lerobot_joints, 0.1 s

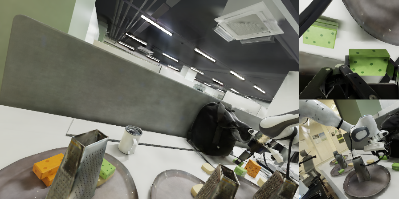R joints -46 47 17 -96 0 150 -50, 629 -344 86, 23 8 -97, -25 97 2, 61. Camera 312 513 346, 88 -45 -16, -37 -86 36
{"j1.pos": -45.7, "j2.pos": 46.5, "j3.pos": 16.7, "j4.pos": -96.3, "j5.pos": -0.1, "j6.pos": 149.6, "j7.pos": -49.8, "grip.pos": 68}

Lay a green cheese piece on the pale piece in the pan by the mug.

{"j1.pos": -47.5, "j2.pos": 40.8, "j3.pos": 19.8, "j4.pos": -105.6, "j5.pos": -2.2, "j6.pos": 150.9, "j7.pos": -57.2, "grip.pos": 22}
